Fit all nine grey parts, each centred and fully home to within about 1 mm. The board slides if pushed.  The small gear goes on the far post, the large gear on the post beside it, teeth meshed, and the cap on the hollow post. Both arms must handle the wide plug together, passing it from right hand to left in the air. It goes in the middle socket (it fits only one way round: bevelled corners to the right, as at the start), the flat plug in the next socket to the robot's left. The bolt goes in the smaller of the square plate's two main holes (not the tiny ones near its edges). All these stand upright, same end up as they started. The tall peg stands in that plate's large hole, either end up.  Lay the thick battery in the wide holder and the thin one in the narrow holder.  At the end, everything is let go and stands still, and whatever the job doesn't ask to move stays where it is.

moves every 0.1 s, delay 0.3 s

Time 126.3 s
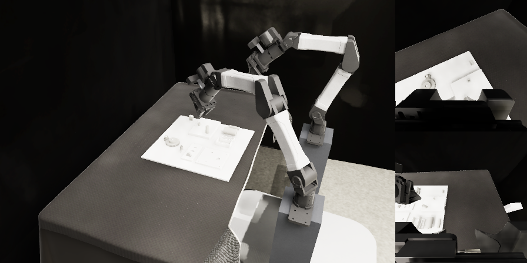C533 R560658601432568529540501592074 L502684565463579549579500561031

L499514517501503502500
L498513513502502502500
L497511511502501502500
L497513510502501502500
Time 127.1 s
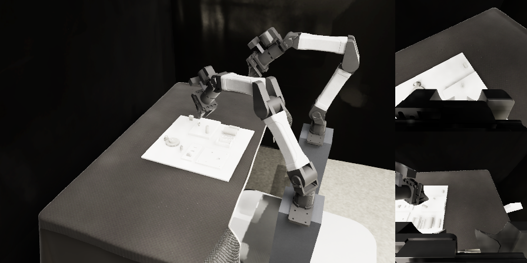C533 R560658601432568529540501592074 L503689570463578551581500558031

L500511507
L499509507
L500510506
L500510506
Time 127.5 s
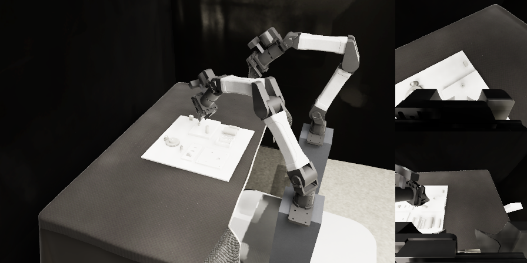C533 R560658601432568529540501592074 L503692570463578551581500558031

L501511505
L501511505
L502509503
L501506502
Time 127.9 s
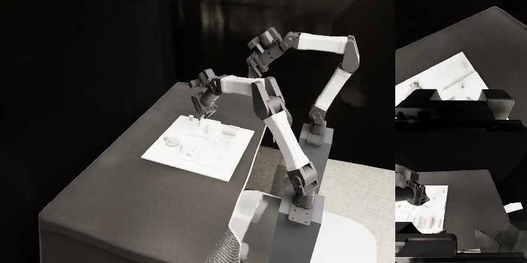C533 R560658601432568529540501592074 L502692571463577552581500558031

hold
L499498500
L499497500
L499498499
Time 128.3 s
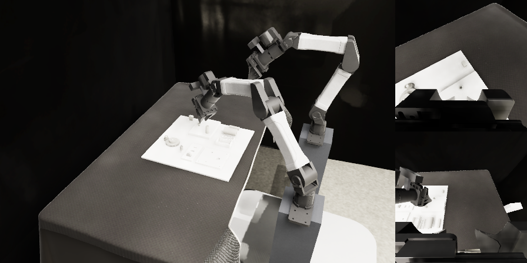C533 R560658601432568529540501592074 L503695572464578551582500557031

L499498499
L499498499
L499498499
L499498499
L499498500
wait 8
L497503504
L495508507
L493512509501501500500
L496515505
L497516504
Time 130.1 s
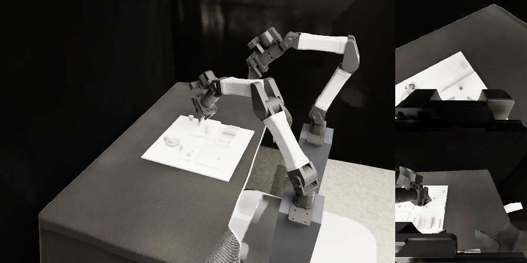C533 R560658601432568529540501592074 L502694574463577553582500557031

L497512506
L495509508
L495508509
L495508509
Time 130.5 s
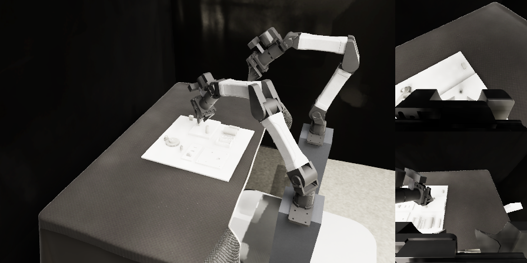C533 R560658601432568529540501592074 L501698574464578552582500557031

L496508507
L497506506
L498504505
L498503504
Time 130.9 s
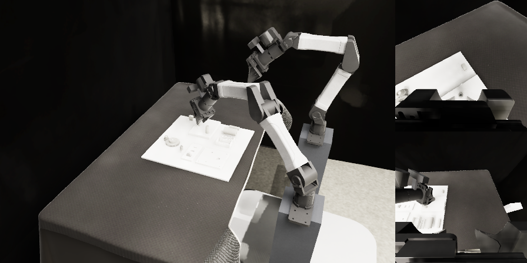C533 R560658601432568529540501592074 L500700576464578552582500557031

L498502504
L498502504
L499502503
L499502502
